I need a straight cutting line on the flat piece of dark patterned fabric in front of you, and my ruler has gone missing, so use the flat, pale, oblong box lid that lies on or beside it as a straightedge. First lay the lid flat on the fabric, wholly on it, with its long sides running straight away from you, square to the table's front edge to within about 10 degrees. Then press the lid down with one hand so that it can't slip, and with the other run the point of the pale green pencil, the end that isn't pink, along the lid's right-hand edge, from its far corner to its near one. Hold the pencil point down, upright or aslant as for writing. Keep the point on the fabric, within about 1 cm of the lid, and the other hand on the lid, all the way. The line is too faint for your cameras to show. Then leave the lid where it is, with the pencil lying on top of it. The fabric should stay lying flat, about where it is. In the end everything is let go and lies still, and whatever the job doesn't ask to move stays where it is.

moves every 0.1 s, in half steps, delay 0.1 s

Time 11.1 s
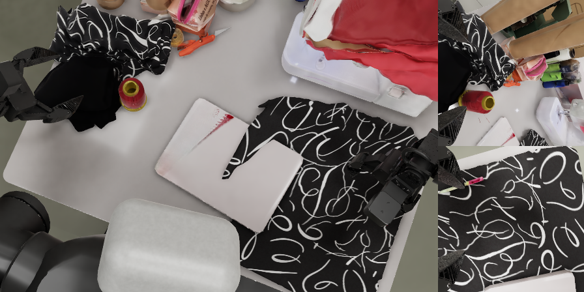C581 R579813274481597486427495568091e596723211 L434791333568558545546514412093e383768221

R423498525473554522500 L630520472515542508500e463488544
R426502522473554522500e490530507 L627522465516544510500e462488551
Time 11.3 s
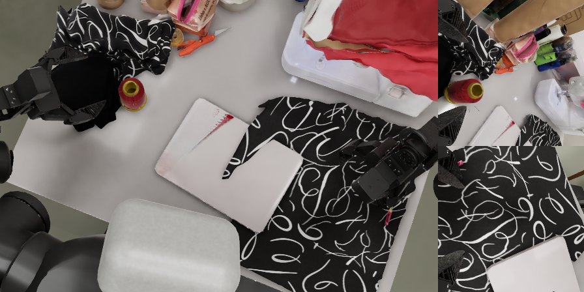C581 R571812278470594482443497582092e595725213 L447792331572558539533521408093e381767224

R424500522475552523500e491530504 L619530448515546513500
R422500526476554524500 L617530443516544510500
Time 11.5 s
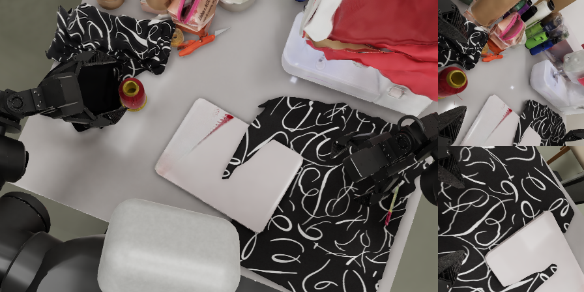C581 R564812280459589480461502592092e594727215 L459794327575559531518527405093e377766229

R423500529476554524500 L609532431516544510500
R424500531474552525500 L602536421516544510500
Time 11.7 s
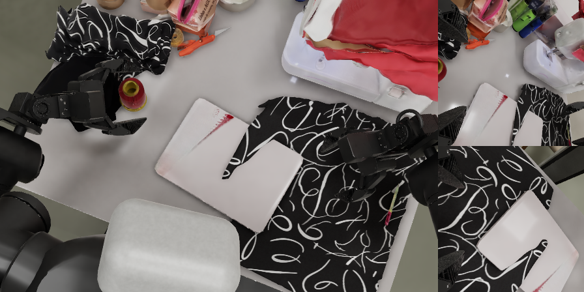C581 R556812283447583483480508598092e593729215 L470797322576560523502534406093e375766234

R425502533474552525500 L593538410515542508500
R424502536475554523500 L585540403515540508500
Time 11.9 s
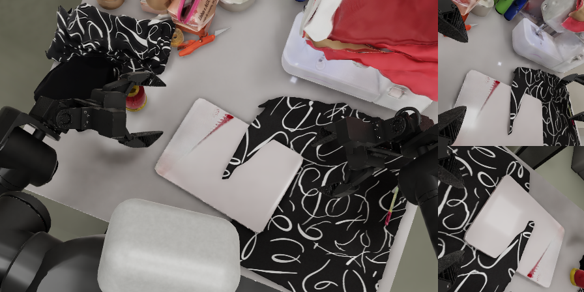C581 R548812287437576487499516599092e593731215 L480800314577562516487540409093e374765238

R422504537475554523500 L572542395513538509500
R418504541476552524500e484540499 L565540390511536508500
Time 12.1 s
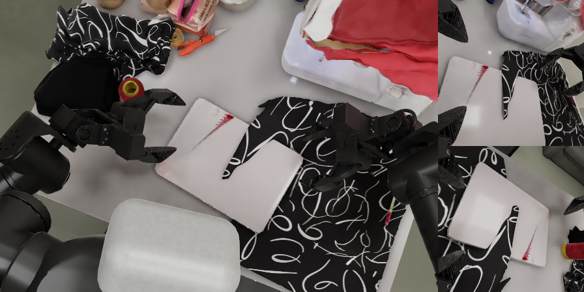C581 R541813291429570494518526595092e592733216 L488805305577564509474544414093e373765242

R410508549476550524500e476550505 L557540387510530506500
R403508557476552524500 L552540385509528505500
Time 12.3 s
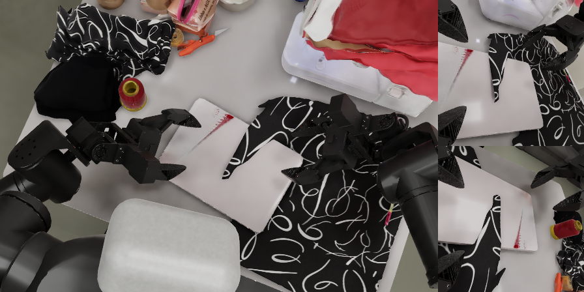C581 R533814296423564503533536587092e590737216 L494809295575566504463547420093e373765243

R416506551485532516500 L541532399504518503500
R431506541494514510500 L531526419
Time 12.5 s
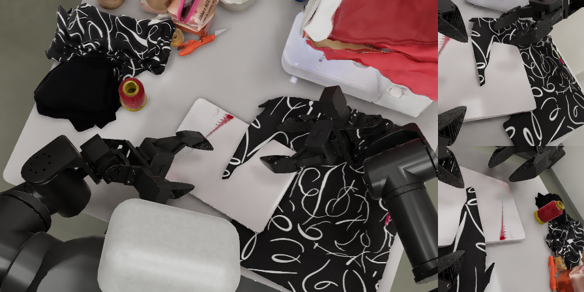C581 R523815301420558511544546578092e587742218 L498813284574567500456549425093e374766243

R455504532497506504500 L521516446
R474506519 L514510460
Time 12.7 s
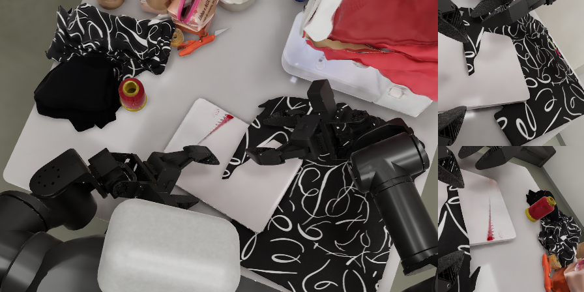C581 R517815305418556513545548575092e584744221 L501815278574567499454549426093e375766241

R492502511 L506504484
R498500505 L503502492
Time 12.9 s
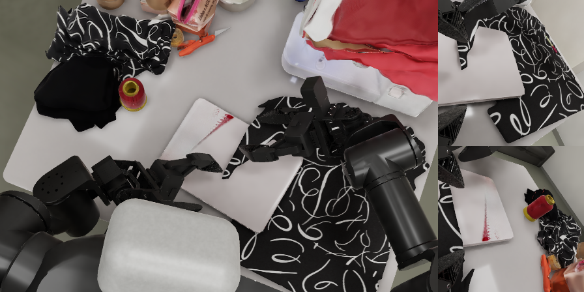C581 R515816307418556513545549575092e583745222 L502816275574567498454549426093e375767240

hold
hold
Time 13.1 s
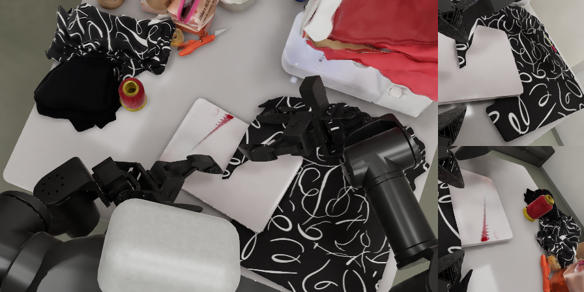C581 R514816307418556513545549575092e583745223 L502816274574567498454548426093e375767240

R504506498 L503506496
R505514497500502500500 L503514492
R502526495 L505524496
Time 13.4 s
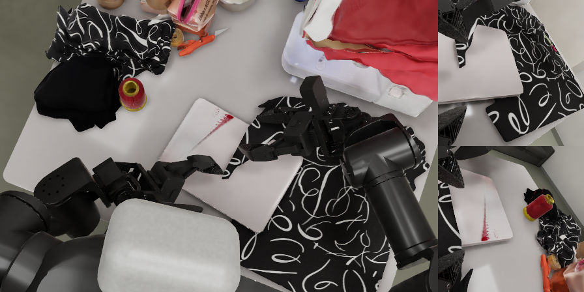C581 R514816307418556513546549575092e583745223 L502816274574567498454549426093e376767239

R501536493 L504532500
R495532489 L505528506
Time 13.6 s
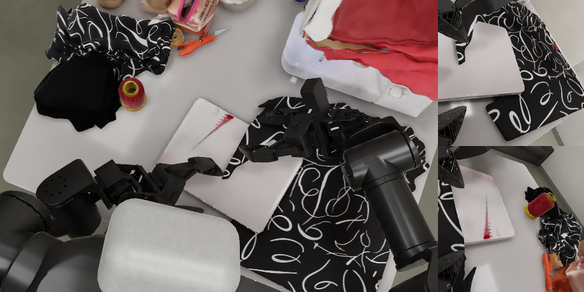C581 R515819306419556514546548574092e582746222 L503819274574567498454548425093e376767239

R492522488 L507522510
R491512485 L511512515
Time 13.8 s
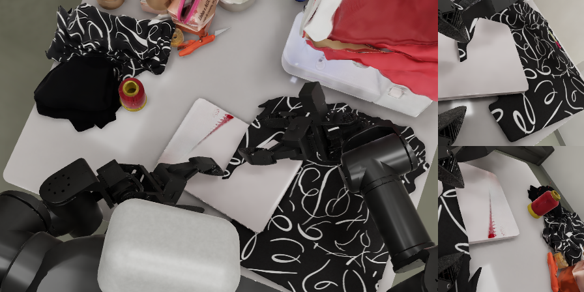C581 R514822305419556514546549574092e582747222 L503822275574567498454548425093e377768240

R489506481 L513504518
R490504478 L513500518
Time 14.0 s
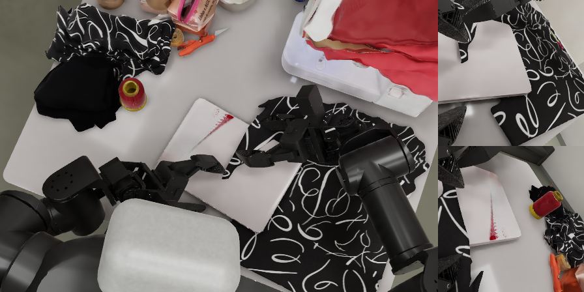C581 R513822304419556514546548574092e582748221 L504823276574567498454548425093e378769241

R491502480 L513500518
R492490484 L509486514
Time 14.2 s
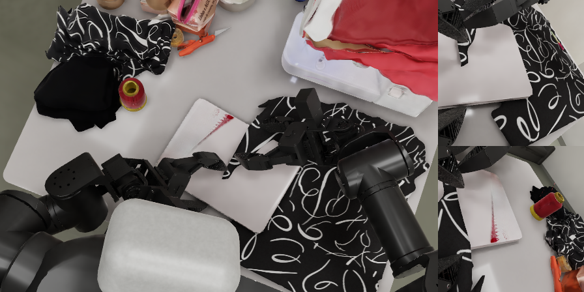C581 R513822303419557515547547574092e583748219 L505823277574568497454548425093e379770241

R491480486 L506472513
R498474486499502503500 L510466511504504498500
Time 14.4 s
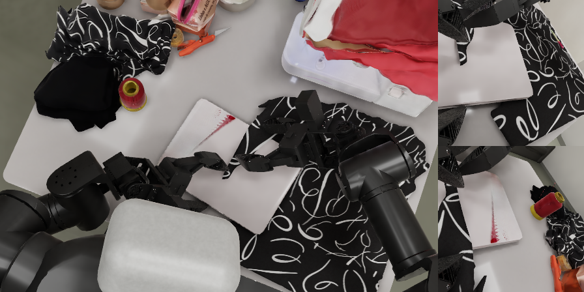C581 R513821302420557515548547574093e584747218 L505822276573568496453546425093e380770242

R505474487499508503500e514498469 L514466511506506499500
R525486477499518503500 L522476509508514503500
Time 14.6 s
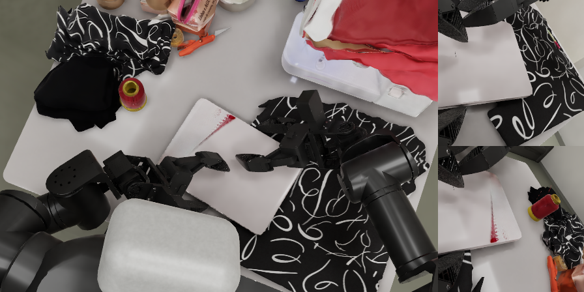C581 R515818302420557519550547573093e585746215 L506820276573568494450547427093e381771244

R537496470499526503500 L530488503510522506500
R551502463499534503500 L539494504512528507500
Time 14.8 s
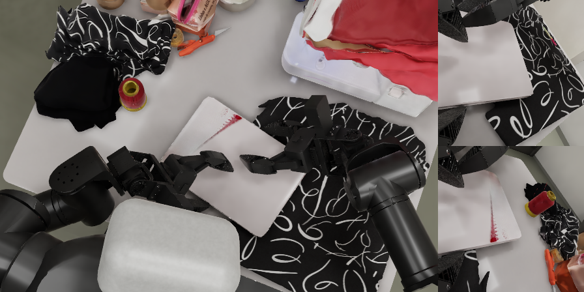C581 R518817301422557524555547569093e587746210 L507819276571570491445546430093e383772246

R552500460499536503500 L543494502512530507500
R553500457497536504500 L545492501513530505500
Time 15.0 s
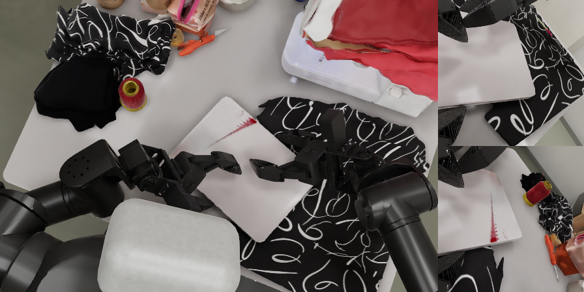C581 R524817299426557535564546561093e590745201 L511819275567573486436546438093e387774252

R551500458497536504500 L547492502513530505500
R548502457497536504500e507480411 L547494502513530505500
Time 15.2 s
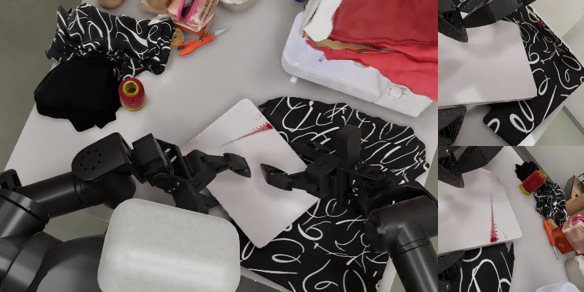C581 R531817296431557545572547551093e592743192 L514819274563575481429547448093e392776258

R548502456499536503500e502476415 L550494503515530504500
R545502455499536503500 L550494503515530504500
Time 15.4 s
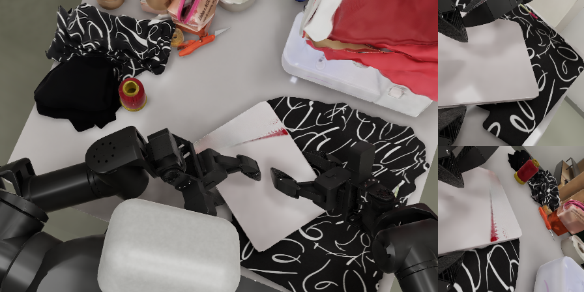C581 R537817293438556555579547541093e593740183 L518819273559578478422547458093e397777263

R544504453497536504500 L552492502514530502500
R542504454497536504500 L552492502515532499500
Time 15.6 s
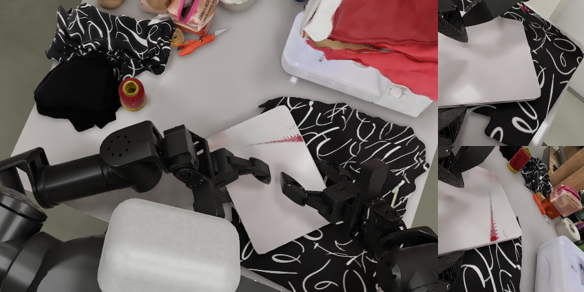C581 R544817289447556563584546529093e593736176 L522820273554580475417547469093e403777268

R540506453497536504500 L554492501515532499500
R537506452497536504500 L555492500515530499500
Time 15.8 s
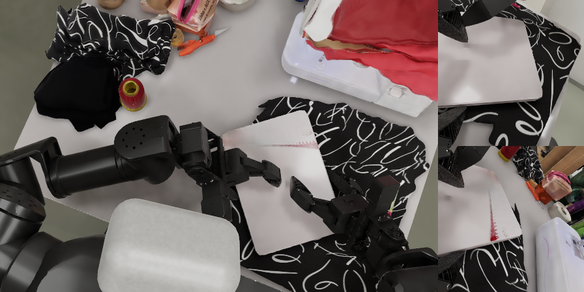C581 R550817286456556570587546517093e593732170 L527820273551582473414547482093e410777273

R536506450497534504500 L557492500515530499500
R532506450497534504500 L559492499514532498500
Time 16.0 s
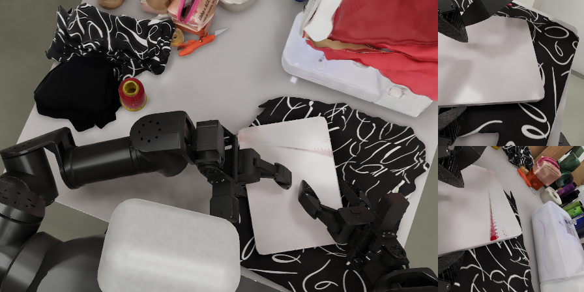C581 R556817283467556576588546505093e593727166 L531820273547584472412547494093e416776277

R531506452497536504500 L559492499514532496500
R528506451498536505500 L561492498514532496500
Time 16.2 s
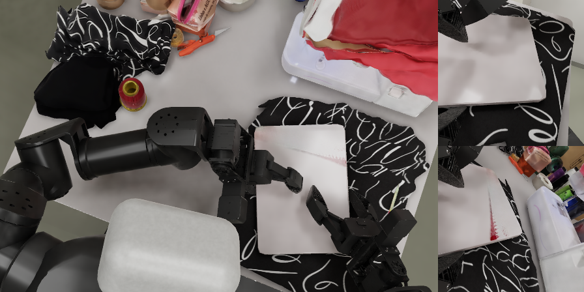C581 R563817278481556581588546489093e593723163 L537820273543586471412547510093e425774282

R526506452498534505500 L563490497514532496500
R521506459498528505500 L560488496511526495500
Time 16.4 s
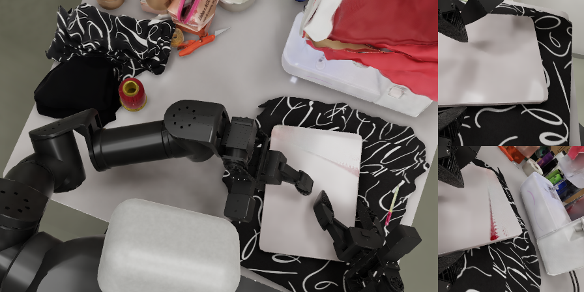C581 R567817274489556582586547480093e593722162 L541820273540587471414547519093e430772285

R513502467498524505500 L553488495508522494500
R501510479500516504500 L539500493506516493500e537470527
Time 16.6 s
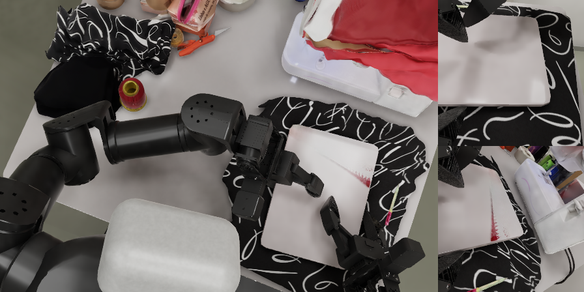C581 R572818271498556583583547470093e593721160 L546820273538588471416546528093e437769288

R491518486502508504500 L530510493504510494500e524474524
R482524495 L516516492501506497500
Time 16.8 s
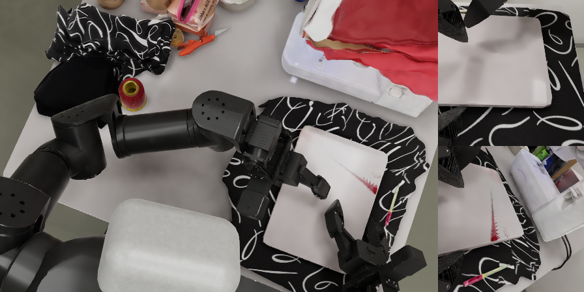C581 R574819269503556582581547465093e592721160 L549822273538588471418547533093e440767290

R478524501 L511514490
R489510501 L503502492
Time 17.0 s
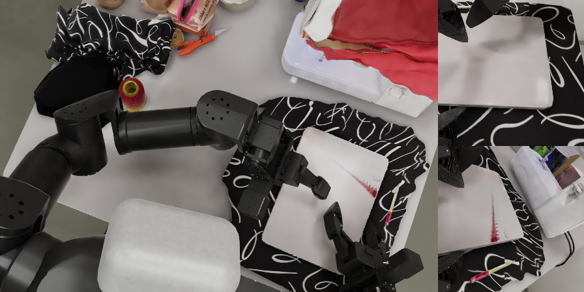C581 R574822268504556582580547464093e592723160 L549824273538588471418546534093e441766291

R498502496 L494494496
R505496491 L485490501
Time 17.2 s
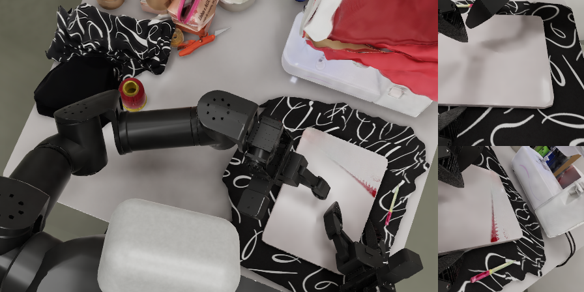C581 R574823268503556583580548465093e592724160 L549825273538588471419547535093e440766291

R515494489 L480490505e475492518
R521482488 L480480509e475488523
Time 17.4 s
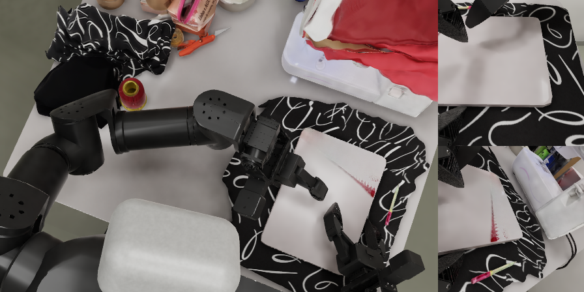C581 R574822267502555583580549466092e592723160 L547823273539587470419548534093e438766292

R520470491 L479470512
R514462493 L488462508
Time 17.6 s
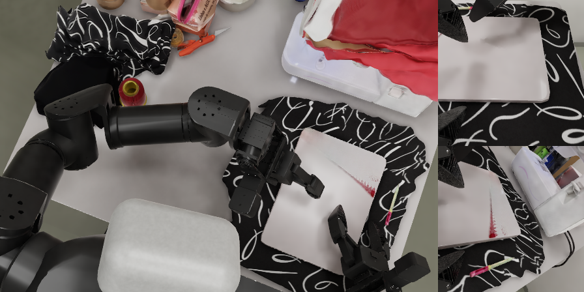C581 R576820266502556583580549466092e592720160 L545821273539587469419548534093e436765294

R510462498 L493462508
R505476502 L496476506
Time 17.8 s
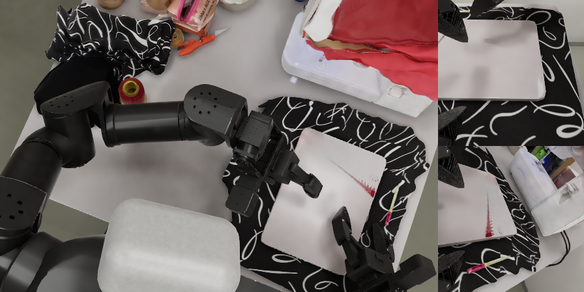C581 R577817265502556583580549465092e593716159 L544818274538587469419548535093e435764295

R504488503 L500490504
R501494502 L500498504
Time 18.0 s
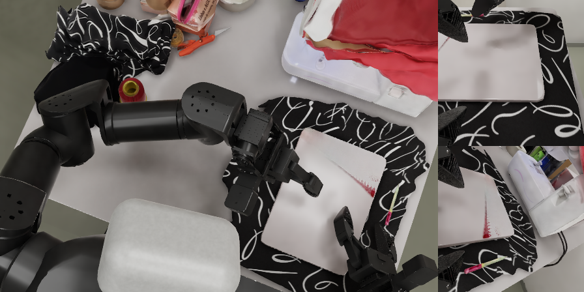C581 R577815265502556583580549465092e593714159 L544816274539587470420548535093e435764295

R503496501
R503496501
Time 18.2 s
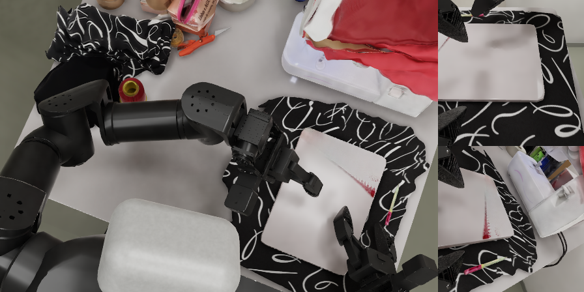C581 R577815265502556583580549466092e593714159 L544816274539587470420548535093e435764295

R504496503
R503498501
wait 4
R512500503497500495460 L500502500500500500460
